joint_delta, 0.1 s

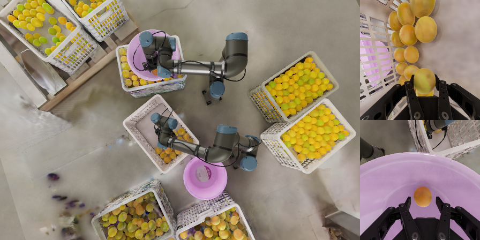R joints -114 -88 -91 -92 98 -115, 392 -583 343, 5 16 -99, 100 0 5, 73. L joints -127 -134 -70 -99 107 -60, 445 -102 61, -22 54 -82, 22 -79 -58, 55. Camera 403 -102 1473, -4 -7 -100, -93 37 1

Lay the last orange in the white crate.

R502502479521500502501 L503504478521501502460
